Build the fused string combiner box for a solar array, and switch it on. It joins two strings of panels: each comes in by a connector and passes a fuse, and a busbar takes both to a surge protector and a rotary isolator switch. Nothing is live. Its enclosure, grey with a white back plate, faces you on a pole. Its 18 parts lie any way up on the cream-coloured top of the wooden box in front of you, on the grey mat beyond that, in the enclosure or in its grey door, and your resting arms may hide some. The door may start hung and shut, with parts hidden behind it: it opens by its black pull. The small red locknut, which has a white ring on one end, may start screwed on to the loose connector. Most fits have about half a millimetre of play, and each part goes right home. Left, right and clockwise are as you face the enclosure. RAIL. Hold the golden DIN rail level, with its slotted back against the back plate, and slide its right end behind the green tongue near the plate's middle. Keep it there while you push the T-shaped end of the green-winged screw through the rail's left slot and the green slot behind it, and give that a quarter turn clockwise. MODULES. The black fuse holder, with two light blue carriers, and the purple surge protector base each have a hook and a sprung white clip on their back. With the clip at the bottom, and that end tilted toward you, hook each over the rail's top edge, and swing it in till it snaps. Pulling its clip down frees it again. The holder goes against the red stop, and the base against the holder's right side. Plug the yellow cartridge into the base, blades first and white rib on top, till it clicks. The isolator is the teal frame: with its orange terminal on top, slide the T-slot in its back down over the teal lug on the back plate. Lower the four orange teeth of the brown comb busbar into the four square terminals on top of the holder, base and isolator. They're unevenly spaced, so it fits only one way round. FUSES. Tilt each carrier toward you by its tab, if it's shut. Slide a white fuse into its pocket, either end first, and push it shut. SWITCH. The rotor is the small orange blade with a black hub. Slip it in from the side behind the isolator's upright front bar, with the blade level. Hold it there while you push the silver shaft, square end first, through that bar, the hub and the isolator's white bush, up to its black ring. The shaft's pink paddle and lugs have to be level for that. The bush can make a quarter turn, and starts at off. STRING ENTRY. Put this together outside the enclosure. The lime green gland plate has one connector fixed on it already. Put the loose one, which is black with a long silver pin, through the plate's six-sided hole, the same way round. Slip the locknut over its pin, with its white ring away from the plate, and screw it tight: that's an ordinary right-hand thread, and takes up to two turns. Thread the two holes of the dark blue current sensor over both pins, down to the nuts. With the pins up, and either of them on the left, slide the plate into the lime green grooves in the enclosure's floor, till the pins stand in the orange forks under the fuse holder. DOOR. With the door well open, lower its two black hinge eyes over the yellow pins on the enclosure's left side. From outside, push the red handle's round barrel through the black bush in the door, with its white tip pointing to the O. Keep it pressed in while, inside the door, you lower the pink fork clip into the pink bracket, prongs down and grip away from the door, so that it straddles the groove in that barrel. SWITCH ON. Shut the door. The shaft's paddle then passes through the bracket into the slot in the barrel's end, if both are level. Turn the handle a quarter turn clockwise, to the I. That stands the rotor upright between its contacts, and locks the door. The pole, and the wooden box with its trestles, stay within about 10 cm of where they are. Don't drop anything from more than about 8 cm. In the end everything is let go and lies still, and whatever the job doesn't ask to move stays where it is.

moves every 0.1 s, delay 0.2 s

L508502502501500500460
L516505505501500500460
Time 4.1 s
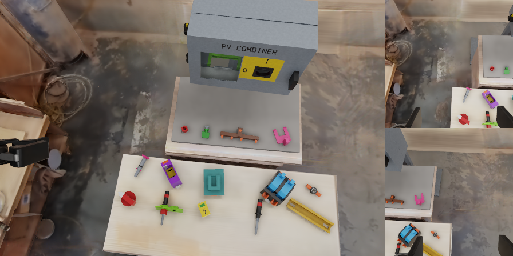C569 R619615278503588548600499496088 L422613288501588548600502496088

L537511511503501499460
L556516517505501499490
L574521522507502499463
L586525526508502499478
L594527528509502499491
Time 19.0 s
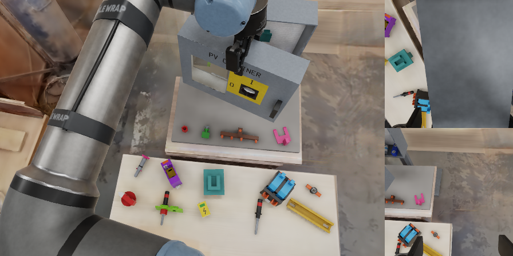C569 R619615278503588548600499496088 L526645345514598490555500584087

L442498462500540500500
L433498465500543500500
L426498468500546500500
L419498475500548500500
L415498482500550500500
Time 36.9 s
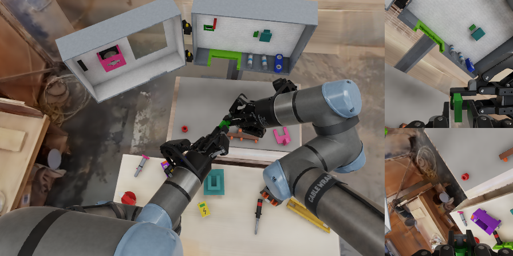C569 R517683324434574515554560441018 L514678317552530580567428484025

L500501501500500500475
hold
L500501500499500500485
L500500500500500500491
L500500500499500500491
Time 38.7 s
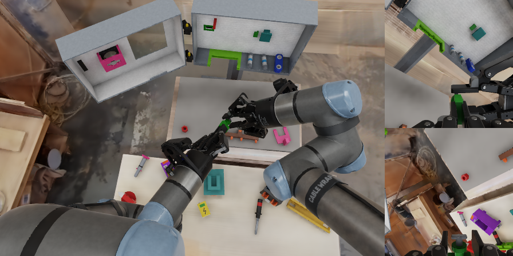C569 R517682324434574515554560441032 L515678318552530580567428484009

R538476484498506496500
R545486476495513493500
R552510465491523488521
R556531456487532484521
R558547449484538481521
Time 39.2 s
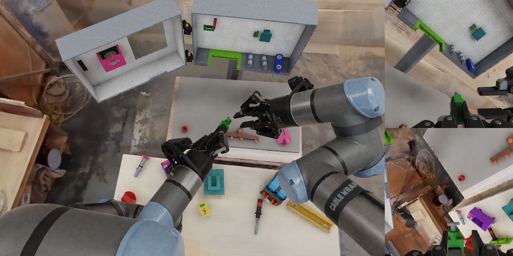C569 R526676321437575517553558438032 L515678318552530580567428484009

R559556445483542479521
R560561443482544478513
R561563442482544477500
R561564441482545477500
R562564440482545477500
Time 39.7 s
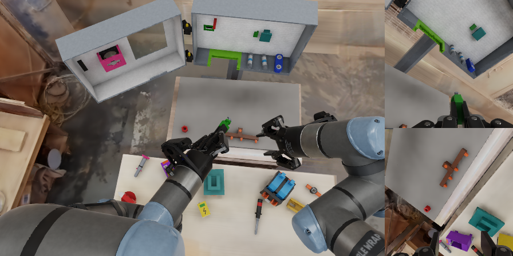C569 R545691305464590523530535411053 L515678318552530580567428484009

R562563440483545476500
R561563440483545476500
R561563439482545476500
R561563439482544476500
R559562440482543477500
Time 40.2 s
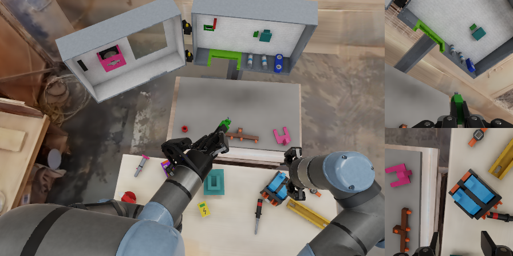C569 R562709289494599516495515401053 L515678318552530580567428484009

R557560442483542478500
R547549452486535481500
R538539461489528485500
R526526474493519490500
R516516484496511494500
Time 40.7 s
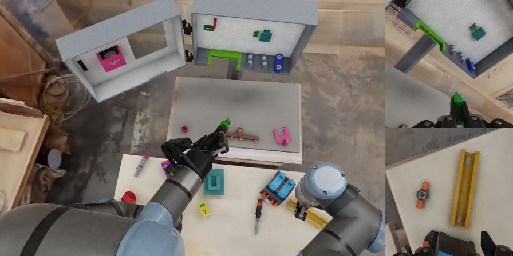C569 R579726272519598495456504410053 L515678318552530580567428484009

R509509491497506496500
R504505495498503498500
R502503497
hold
hold
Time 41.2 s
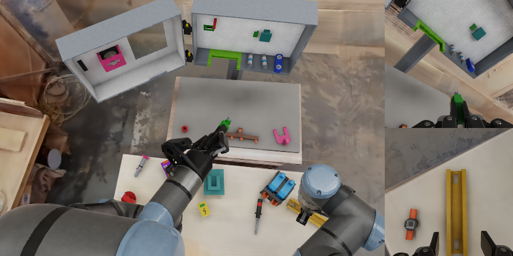C569 R584731267525596487445503416053 L515678318552530580567428484009

hold
hold
R501505500
R503510499
R507521497
R511531495
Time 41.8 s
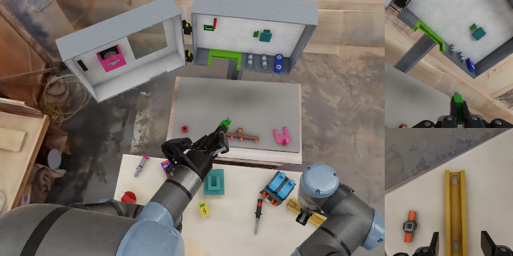C569 R584732267525596487445503417053 L515678318552530580567428484009

R513539493
R514544493
R512541493
R511537494
R509528495
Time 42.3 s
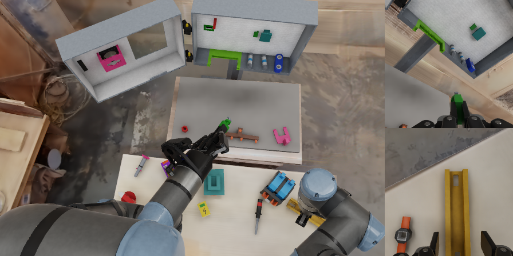C569 R587741266525596487444503417053 L515678318552530580567428484009

R507521496
R505513498
R503507499
R502504499500500501460
R501502500500500501460
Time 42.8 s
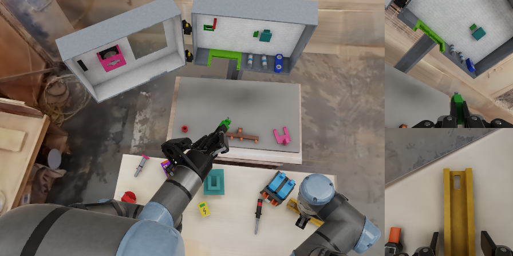C569 R589749264525596487444503417053 L515678318552530580567428484009

R501501500500500500460
hold
R500500499500500500460
R500500500500500500463
R500500500500500500463
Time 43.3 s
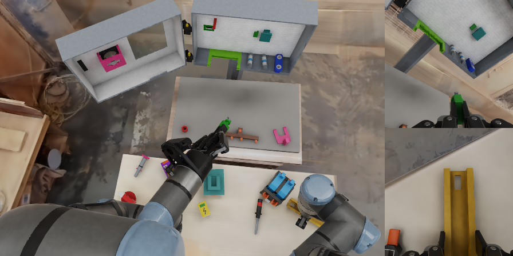C569 R590750264525596486444503417037 L515678318552530580567428484009

R500500500500500500463
R500496500
R500491499
R498490490500497500490
R496489482500494500490
R492493471500490500490
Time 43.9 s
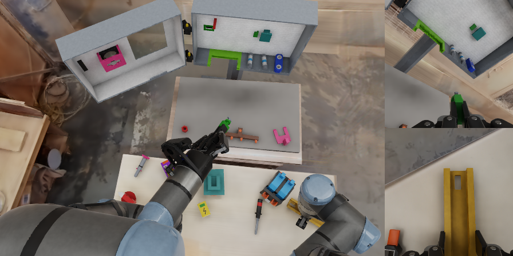C569 R590750264525596486444503417037 L515678318552530580567428484009

R490496462500487500490
R489499460500486500490
R490501459500486500490
R492504470500490500490
R495507480500493500490
